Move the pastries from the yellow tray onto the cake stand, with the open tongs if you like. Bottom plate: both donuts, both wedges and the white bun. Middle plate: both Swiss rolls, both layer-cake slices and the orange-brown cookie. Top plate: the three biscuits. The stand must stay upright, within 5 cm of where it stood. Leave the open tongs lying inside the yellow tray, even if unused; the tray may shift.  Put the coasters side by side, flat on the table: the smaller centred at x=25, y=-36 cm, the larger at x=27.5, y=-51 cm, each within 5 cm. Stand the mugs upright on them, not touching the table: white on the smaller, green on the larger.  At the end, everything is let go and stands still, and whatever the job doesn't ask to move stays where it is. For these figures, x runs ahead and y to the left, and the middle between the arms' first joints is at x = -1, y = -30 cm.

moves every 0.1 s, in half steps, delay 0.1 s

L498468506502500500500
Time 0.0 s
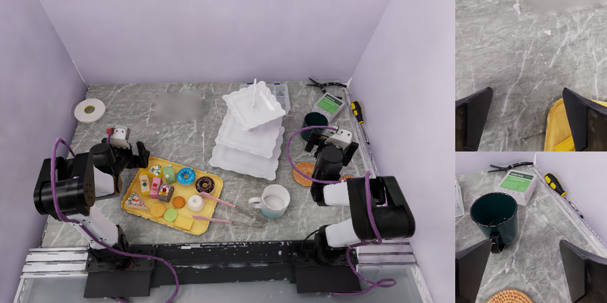C557 R594701391539510592592499461091 L424723389516537591599491486090

L497436510506500500500
L502390506506502502500
L506348506508506503500
L537358483500522506473
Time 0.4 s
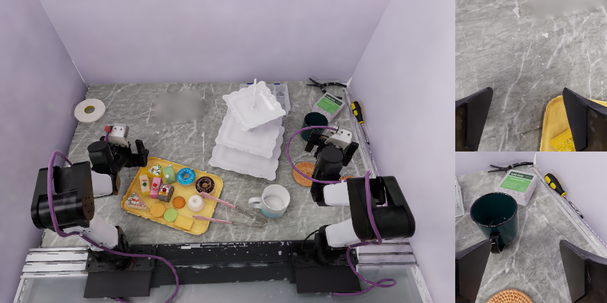C557 R594701391539510592592499461091 L424716389516537592599492486090

L570394449483538507473
L613470408465560512460
L645516384453576517468
L658538369452586521475
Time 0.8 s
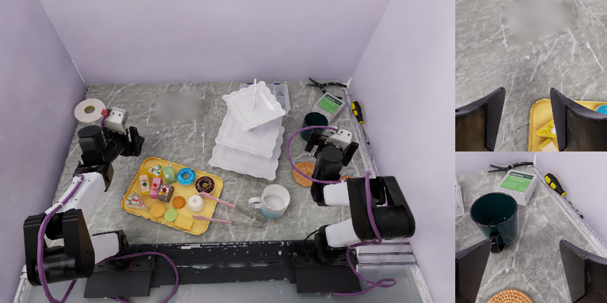C557 R594701391539510592592499461091 L433696384529537588595497470050

L660536365456588525491
L654530365462588529500
L650526368466586532500
L644520370473584534500
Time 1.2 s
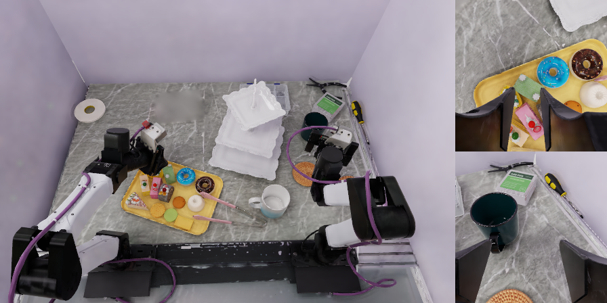C557 R594701391539510592592499461091 L461702363559561553569496428033

L637518373479580539500
L631516377487578541500
L629510383493576542500
L622510392499572540500
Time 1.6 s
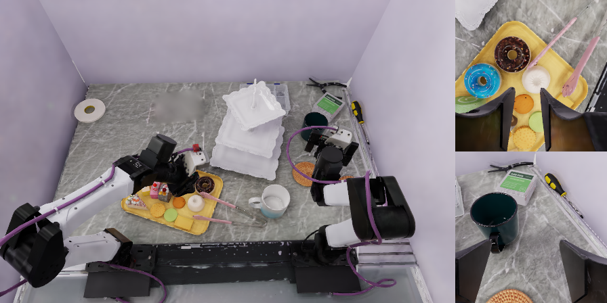C557 R594701391539510592592499461091 L483706344564574521535496406033

L618512398503568538500
L596522423506552528500
L578530445509540521500
L542538475507520513500
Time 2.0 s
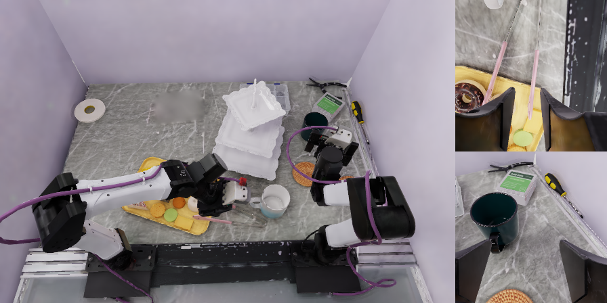C557 R594701391539510592592499461091 L502710327553585497498497400033

L524538498506508506500
L519518509506502498500
L515506509506500494500
L510502507
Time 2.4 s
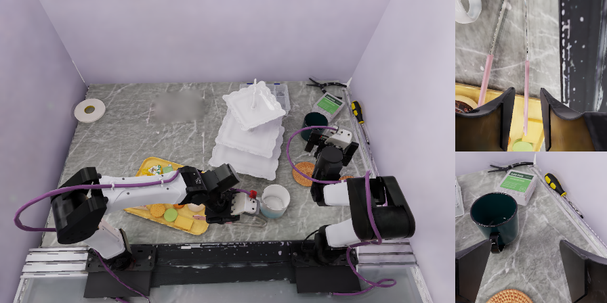C557 R594701391539510592592499461091 L505715325549587496493499400033

L504502502
hold
hold
hold
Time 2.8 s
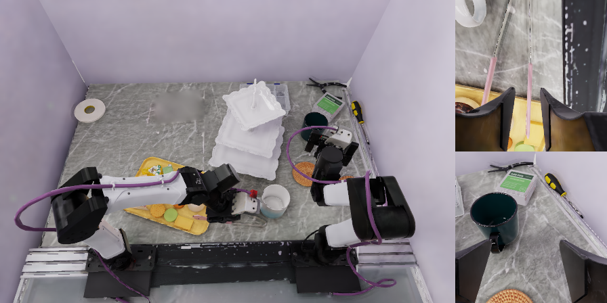C557 R594701391539510592592499461091 L506716325550587497494500400033

hold
hold
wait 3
L506520496500506500500
L510542495500510500500
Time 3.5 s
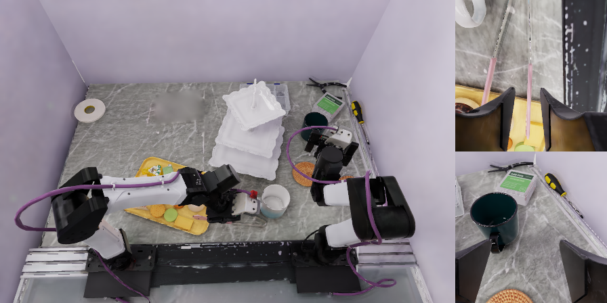C557 R594701391539510592592499461091 L506716325550587497493500400033

L515558493500508500500
L516566495500506500500
L518554497
L522538502
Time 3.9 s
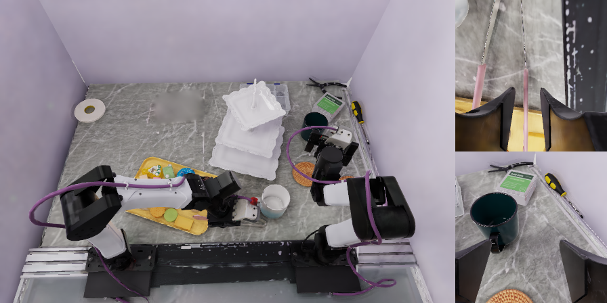C557 R594701391539510592592499461091 L506724324548588495490499400033

L520520505
L516510505
L510504503
L504504500
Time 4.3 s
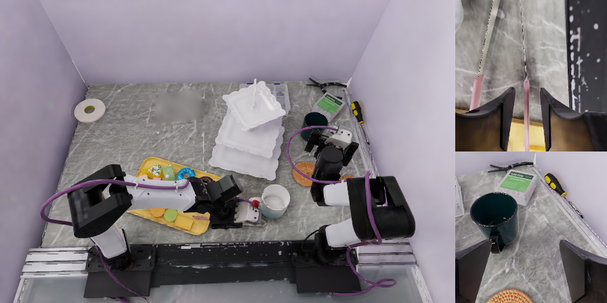C557 R594701391539510592592499461091 L508727324550587496490501401033

L502506500
L500506500
L500506500
L500504500
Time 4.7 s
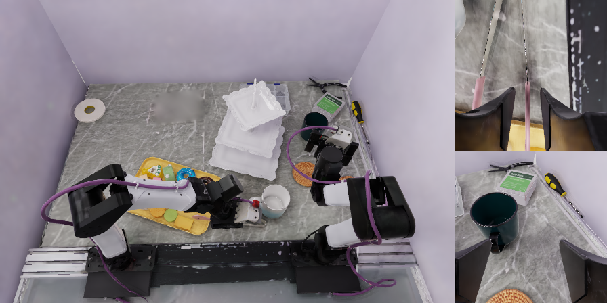C557 R594701391539510592592499461091 L509728324550587496490501401033

hold
hold
hold
hold
L502498500498500500467
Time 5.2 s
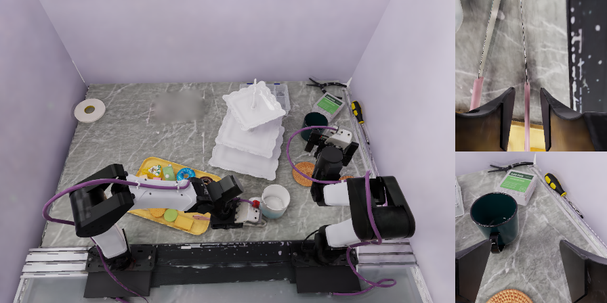C557 R594701391539510592592499461091 L508728324549587495490501401033

L502498500498500500467
L502498500498500500479
hold
hold
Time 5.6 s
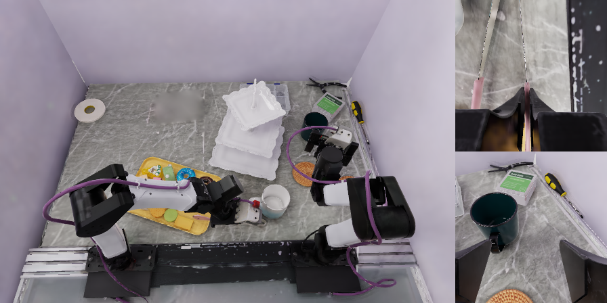C557 R594701391539510592592499461091 L509728324550587496489501401005

hold
L510458503500500496496
L520418507503500492496
L513370509503500490496
L503330510505498488496
L461314515503490488496
